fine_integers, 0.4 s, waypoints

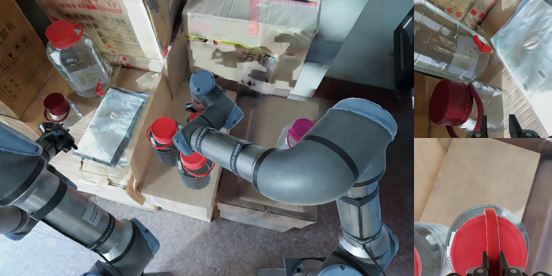R 634 25 891, 26 2 -97, 7 -100 0, 13. L 565 570 908, 79 8 -61, -49 -53 -70, 28. Camera 60 6 1832, 43 0 -90, -3 -100 -2
63366,2466,89118,-31036,-1046,-4048,1295,56513,57042,90785,-21657,11457,-10057,2780

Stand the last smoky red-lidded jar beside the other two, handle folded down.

63361,2266,88918,-31063,-1092,-4133,2312,56576,57032,90768,-21613,11498,-10082,2815
